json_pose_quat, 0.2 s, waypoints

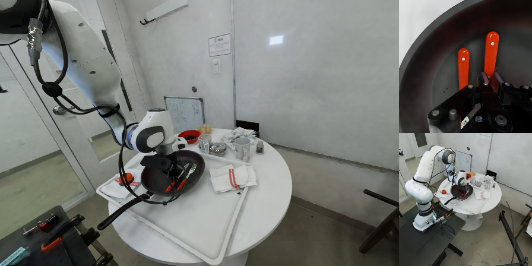R 536 -9 33, -3 1 -100, -18 98 1, 12. Camera 208 -462 517, 70 56 -44, 56 -81 -14
{"arm": {"position": [0.536, -0.009, 0.033], "rotation": [0.012, 0.088, -0.996, -0.006], "gripper": 0.012}}

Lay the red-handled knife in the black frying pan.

{"arm": {"position": [0.548, -0.009, 0.027], "rotation": [0.005, 0.092, -0.996, -0.001], "gripper": 0.000}}
